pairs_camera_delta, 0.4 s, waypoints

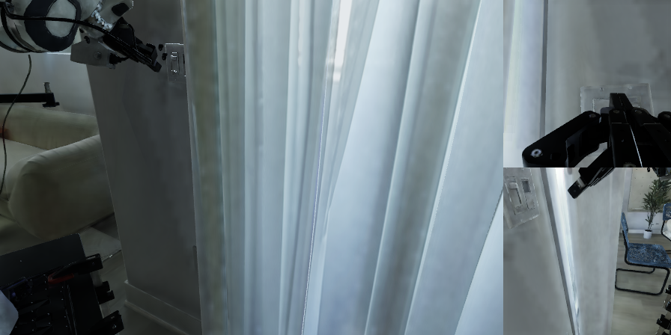R -256 -269 832, 40 30 87, -84 -27 48, 0. Camera 500, -1 -92 -39

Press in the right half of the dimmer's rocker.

position x=+3 y=-20 z=+22 rotation rx=+2.8 ry=-1.6 rz=-5.0 grip=+1
